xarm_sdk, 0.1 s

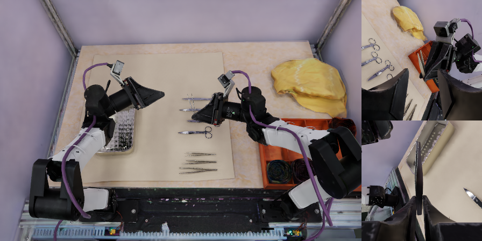R 282 2 181, 33 93 -18, 56 -34 -75, 9. L 322 128 255, 54 -84 2, -54 -32 78, 40. Camera -162 27 960, 48 3 -88, 1 -100 -3
right.set_servo_cartesian([282.0, 2.3, 181.3, -103.1, -39.5, -11.2])
right.set_gripper_position(82)
left.set_servo_cartesian([321.9, 128.0, 255.0, 88.4, -38.5, 33.4])
left.set_gripper_position(386)

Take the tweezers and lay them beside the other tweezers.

right.set_servo_cartesian([278.8, -6.7, 134.4, -133.9, -47.0, 15.2])
right.set_gripper_position(0)
left.set_servo_cartesian([335.4, 182.2, 218.6, 113.1, -50.4, 26.4])
left.set_gripper_position(377)
